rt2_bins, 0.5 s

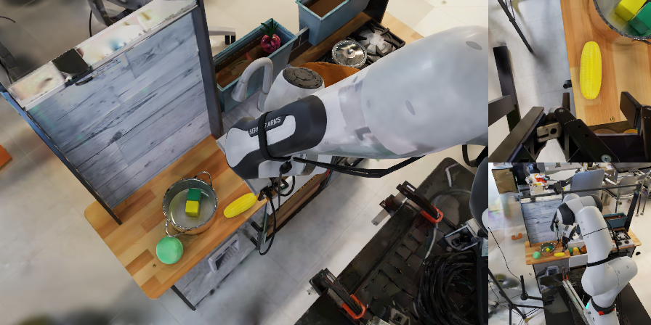R 600 102 99, 3 27 -96, 99 -12 0, 60. Camera 345 360 944, 34 -30 -89, -67 -74 0

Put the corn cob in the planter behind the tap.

0 129 129 128 128 128 128 83
